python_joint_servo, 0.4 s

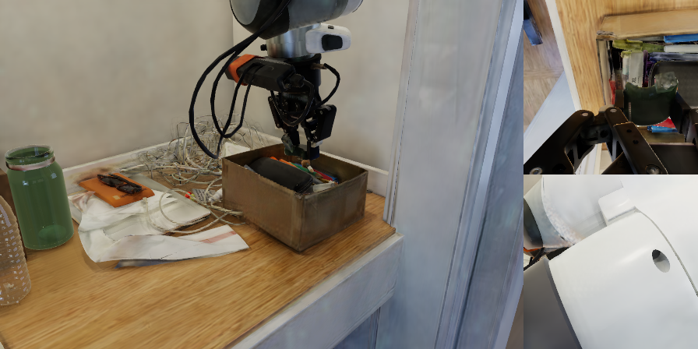R joints 19 22 -37 -116 4 134 82, 566 -195 169, -3 -14 -99, 99 -16 0, 46. Camera 141 387 424, 62 -69 -39, -74 -67 0
arm.servo_j([0.330, 0.385, -0.643, -2.033, 0.062, 2.333, 1.440])
arm.gripper.move(0.046)

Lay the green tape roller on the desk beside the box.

arm.servo_j([0.493, 0.314, -0.671, -2.143, -0.072, 2.355, 1.666])
arm.gripper.move(0.006)
